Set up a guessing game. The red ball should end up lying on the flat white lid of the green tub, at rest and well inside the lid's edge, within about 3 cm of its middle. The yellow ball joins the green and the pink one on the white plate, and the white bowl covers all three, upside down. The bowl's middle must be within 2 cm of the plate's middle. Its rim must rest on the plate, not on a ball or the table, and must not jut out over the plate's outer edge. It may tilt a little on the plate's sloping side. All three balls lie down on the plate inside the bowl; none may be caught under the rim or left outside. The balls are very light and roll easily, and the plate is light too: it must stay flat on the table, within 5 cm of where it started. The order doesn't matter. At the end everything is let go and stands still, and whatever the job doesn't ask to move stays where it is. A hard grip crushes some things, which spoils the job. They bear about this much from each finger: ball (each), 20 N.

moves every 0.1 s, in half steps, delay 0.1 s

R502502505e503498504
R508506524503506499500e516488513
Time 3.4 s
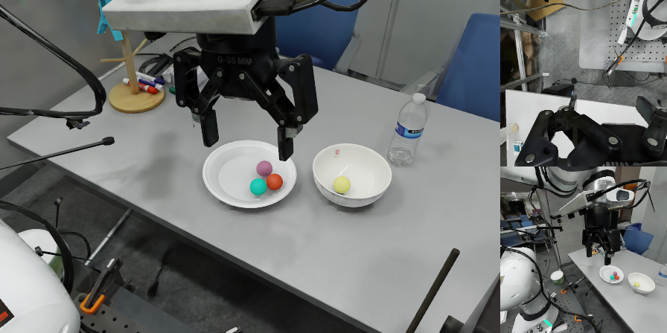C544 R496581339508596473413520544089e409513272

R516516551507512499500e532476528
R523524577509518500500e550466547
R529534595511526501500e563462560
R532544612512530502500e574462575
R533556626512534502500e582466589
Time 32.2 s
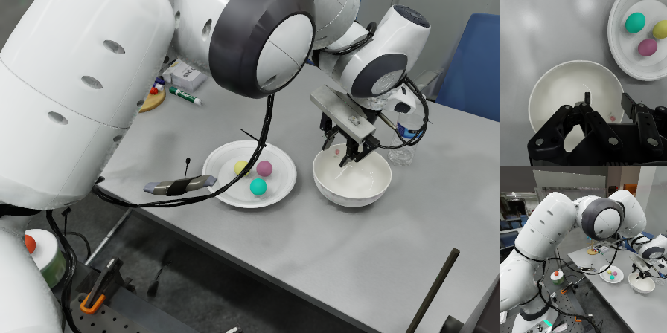C544 R546668431476597509437477574052e488545351

R603492446523486512500e559546452
R589490447522488509500e551544455
R578490451521490507500e542538459
R562490456520492506500e533530463
R544492469514494503500e523524474
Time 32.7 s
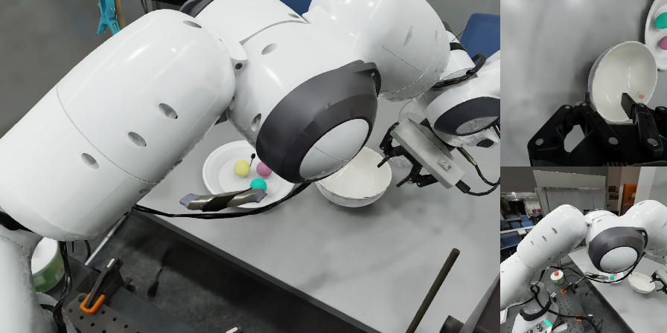C544 R571665416467591525432459561052e501555339

R524496485508496502500e512514486
R504498500e504504497
R497500505
R498500504
hold
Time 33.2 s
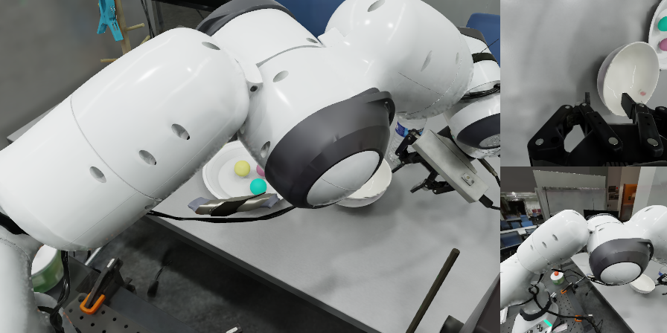C544 R575665412465589528431455557052e504558336

hold
R493518510502502501492
R487536516502502501492
R482556522501500498488
R481558524501500498494
R479556523501500498495
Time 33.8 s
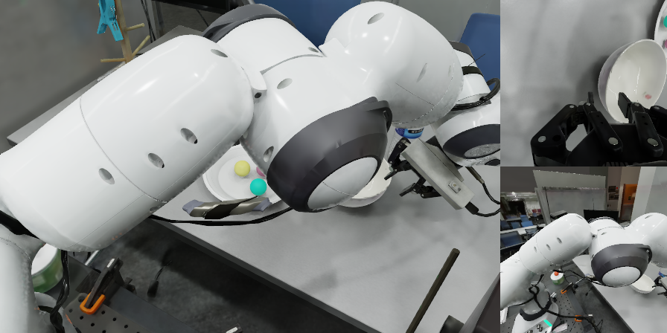C544 R572673416465589529432454557041e505561338

R478556520
R479552518
R482548518
R486538513
R489532512
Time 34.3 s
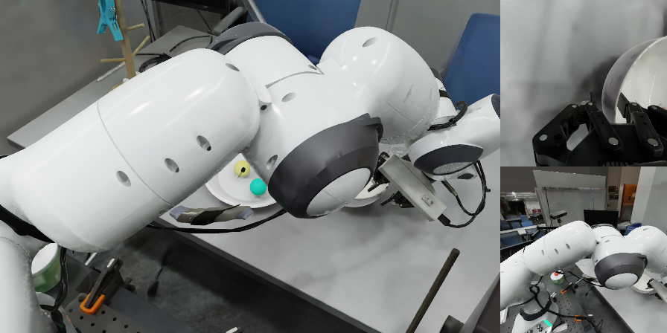C544 R567686420465589529432455557038e505567341

R494516508
R500504504
R502496501500500500462
R500498500499500502462
R498500499499500502464
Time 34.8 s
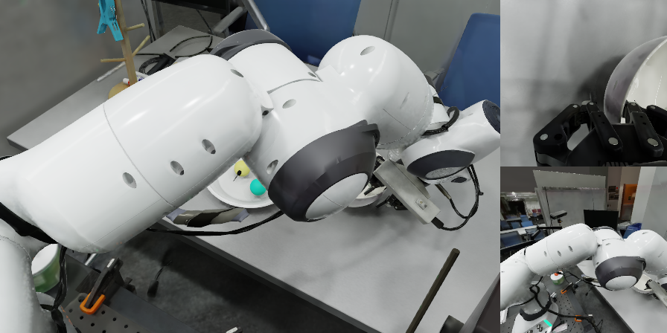C544 R566689421465589529432455557031e505570342

R500500500500500500474
R500500500500500500483
R501502498500500500490
R498502499500500500490
R498502499500500500490
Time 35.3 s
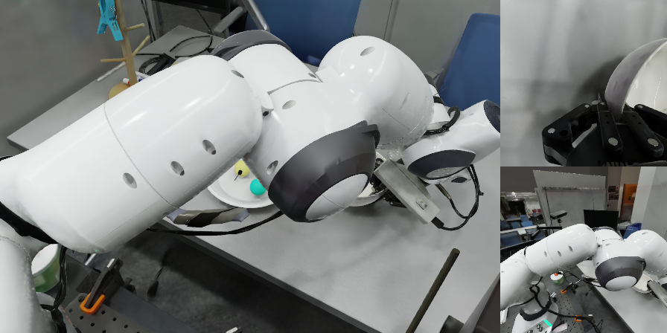C544 R566689422465589530432454557010e505569342

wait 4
R500486500
R498470499
R500446500
R500432500
R498436499
R497448501
R497472501
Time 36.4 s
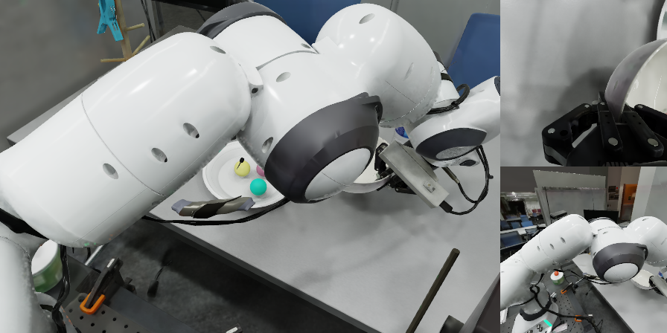C544 R566677421465589529431455557010e503561341

R497488501
hold
R500496504
R502494505
R502494505
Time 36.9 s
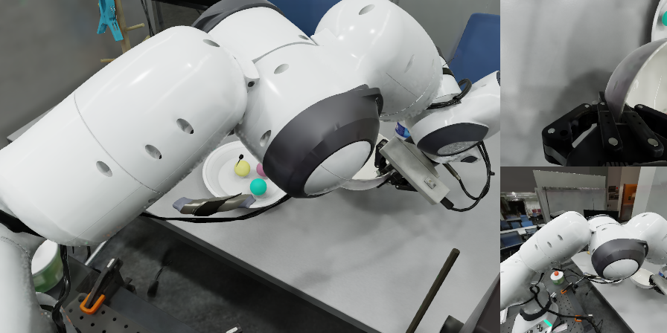C544 R566675421465589529432455557010e503559340

R501496503
hold
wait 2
R502486496494500495490
R505474491489500487490
R508458484480500478490
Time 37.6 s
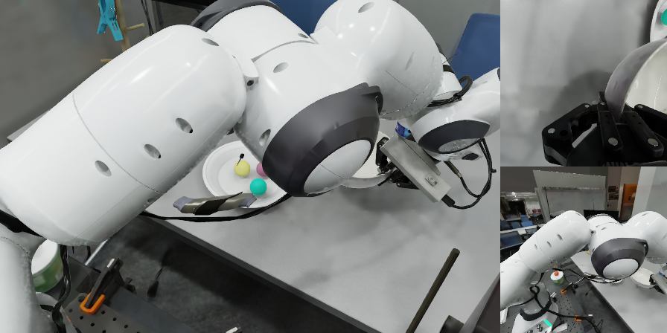C544 R567673421467590528431457558010e502557340

R506452480476502474490
R510454476473502470490
R511456474473500470490
R512460473473502470490
R515462472473502470490
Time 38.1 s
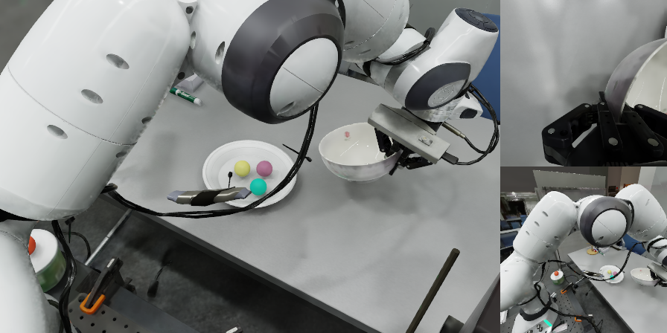C544 R569661416490599507424488564010e491543345

R515466472473502470490
R516468470473502470490
R516470470474500468490
R516472470474500468490
R516474470474502468490
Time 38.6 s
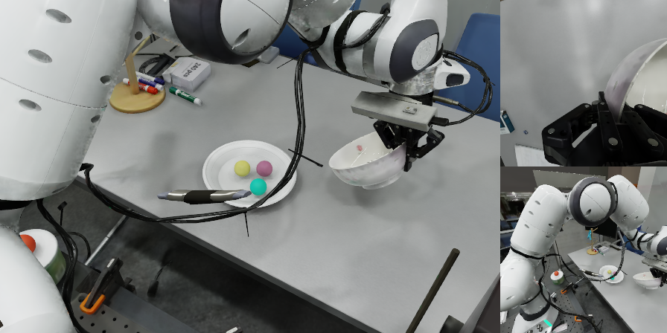C544 R573653409516597483426523563010e481536351

R518478471473502470490
R518480471473500470490
R517482473476500469490
R518486471476502469490
R518488471473502470490
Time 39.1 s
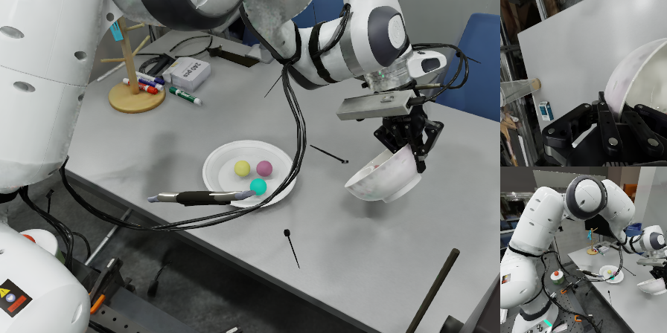C544 R577648402540583462437555554010e472536358

R518488475473500470490
R518492478476500469490
R518494475476500469490
R518494475474500468490
R515498481474500468490
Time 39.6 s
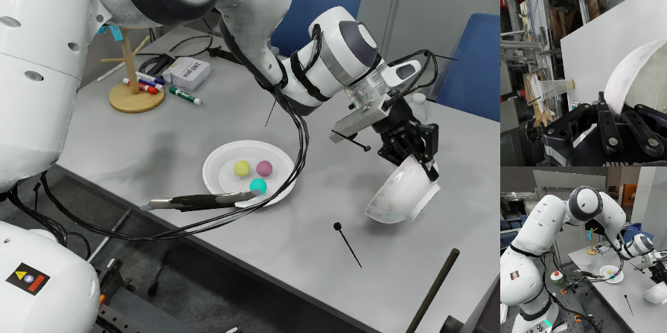C544 R581647395559559444455581538010e466542367

R514498482474500468490
R516502483475500471490
R515502485475500471490
R513504489476500469490
R512504490474500468490
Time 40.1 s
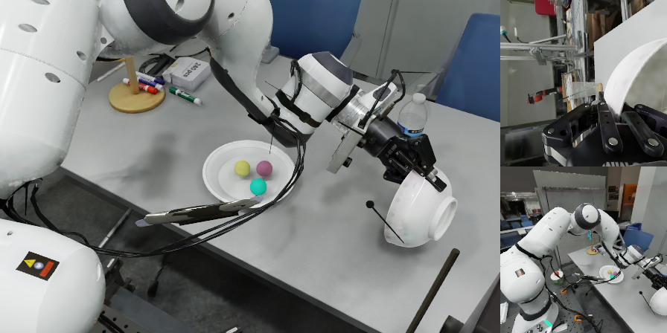C544 R584648389570527434479596517010e462557376

R511508492473500470490
R510508494475500471490
R508508497478498473490
R506508501481498476490
R504512505489498487490
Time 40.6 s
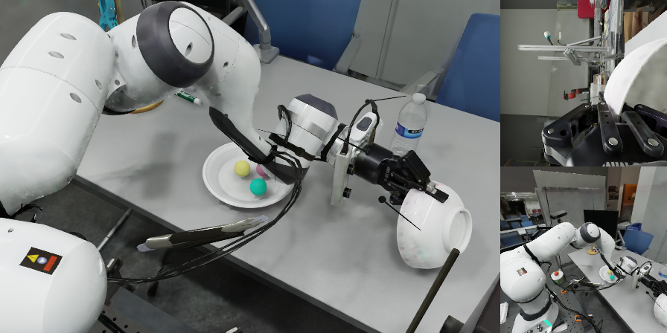C544 R586652386572494431503600495010e460578381

R504518505
R505508503
R504498502
R503496504
R501496503
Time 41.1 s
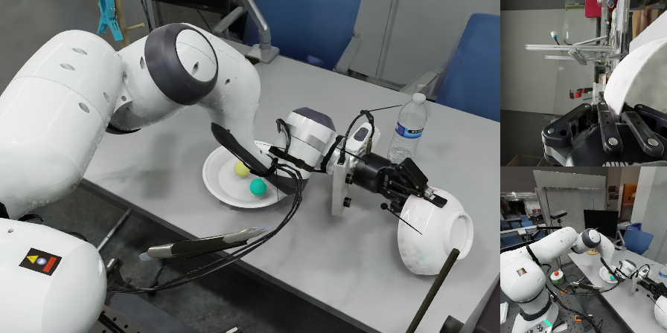C544 R586655386572490432507599492010e461584381

R490500515505500503516
R478504525510500507516
R472512528517500516533
R475512521518500521525
R484516514520500522532
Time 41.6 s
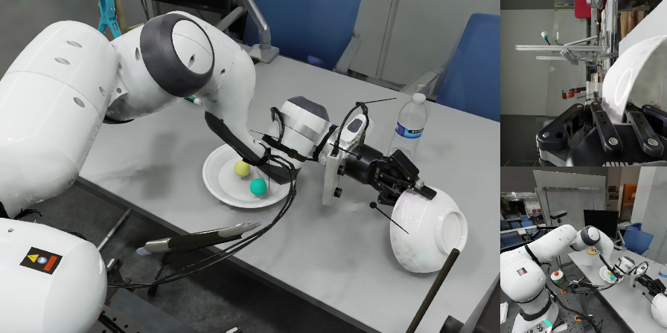C544 R582657391572501431499600500031e460580381

R486516513522500523524
R488522510522498523531
R490522506522498523523
R485532510520500522514
R477542517520500522505
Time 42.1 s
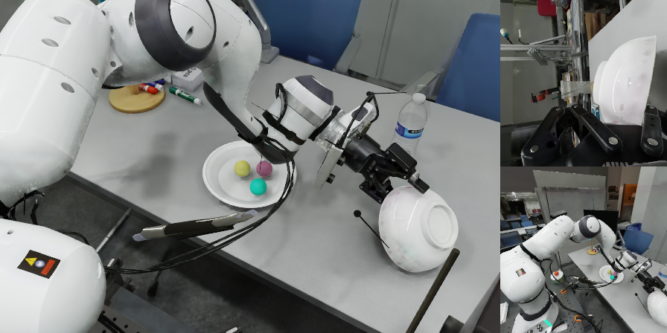C544 R579662394570529434479596520073e461567379

R474546524516500517500
R473540522513500514500
R474540524509500509500
R475540525504500505500
R478540525
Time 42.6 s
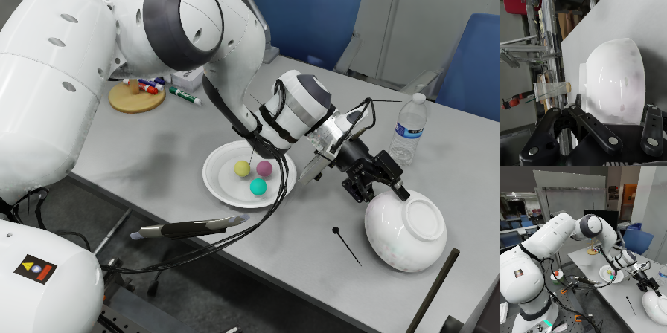C544 R572674400565545438467589531075e463565378

R483536520502500501500
R489520512
R492512511504500502500
R492516511504500505500
R491518513504500505500
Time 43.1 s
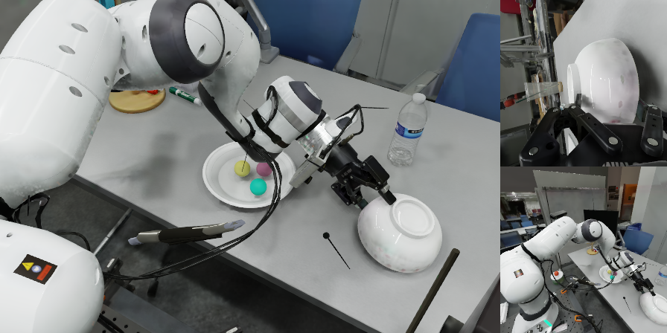C544 R567681404564547439466588532075e463569379

R497510505
R496508507507500508500
R494510508515500515500
R498504504512500511500
R497502501513500514500
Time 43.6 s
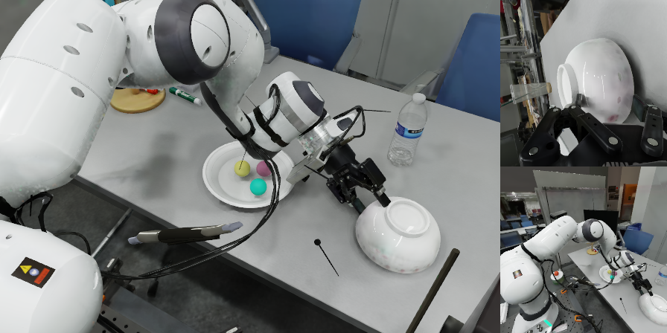C544 R566684406560556443460583539075e465568378

R489510508518498518500
R490508506520498522500
R497502501517500520500
R495508502510500512500
R496504503
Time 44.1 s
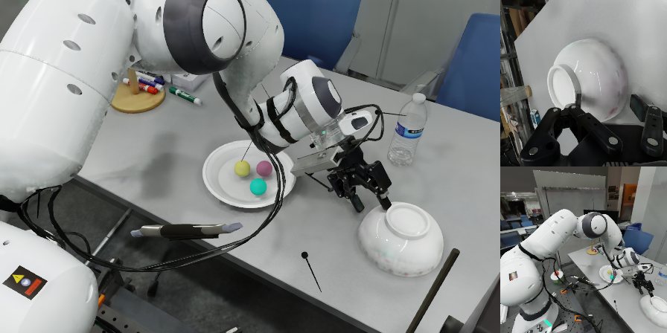C544 R565685407550571451448570549075e470560374

R495500502
R497498501
hold
hold
hold
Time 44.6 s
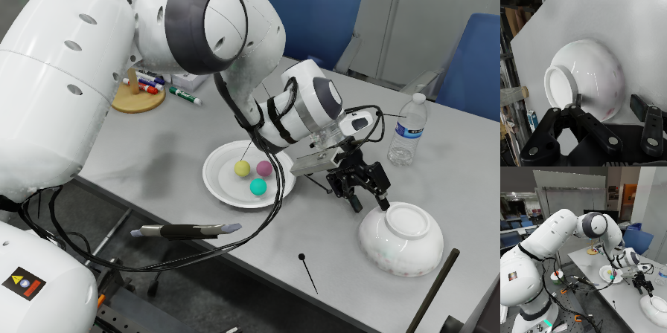C544 R564686408550572452447569549075e470558373

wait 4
R498482504504500505505
R495464506511500510505
R492442507518500518500
R493436505521500525500
R504446500523500526500
